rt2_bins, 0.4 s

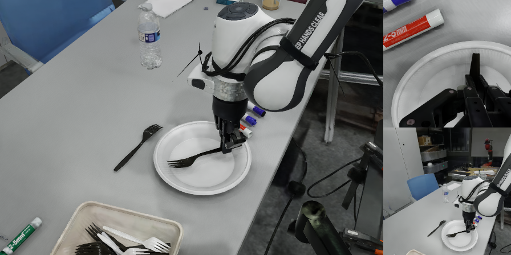R 511 -2 37, 0 1 -100, -69 72 1, 11. Camera 309 618 732, 30 -65 -70, -91 -42 0

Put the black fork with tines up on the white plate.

0 128 128 128 128 128 128 255
